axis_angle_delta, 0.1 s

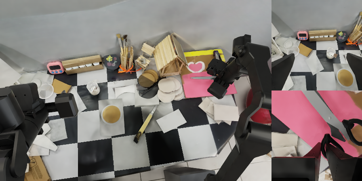R 405 -392 57, 1 1 -100, 69 -73 0, 6. L 351 230 281, 77 -1 -63, 0 -100 2, 86. Camera 149 4 750, 37 -5 -93, -13 -99 0

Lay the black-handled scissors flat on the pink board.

right position: 0.4 0.1 -0.4; rotation: -0.94 -0.25 0.22 0.1; gripper: 0.0
left position: 0.0 0.0 0.0; gripper: 8.6
